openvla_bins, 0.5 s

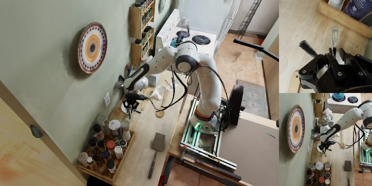R -81 149 1362, -16 93 32, -98 -12 -16, 28. Camera 1193, 0 -66 -75

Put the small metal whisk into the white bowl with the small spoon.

130 120 124 128 128 128 82
